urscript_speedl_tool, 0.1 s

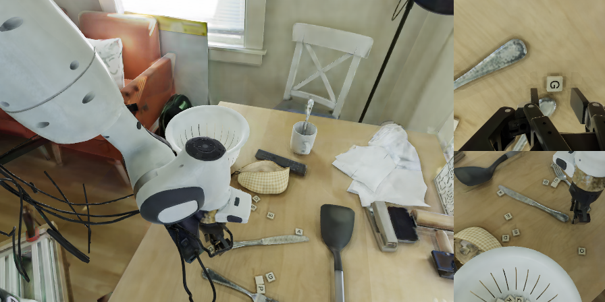R -42 651 331, 0 100 0, -58 0 81, 40. Camera 686, -1 69 72, 100 1 0

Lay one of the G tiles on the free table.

speedl(in_tool([0.001, 0.014, 0.036, -0.01, 0.01, -0.11]), a=5)
rq_move(139)
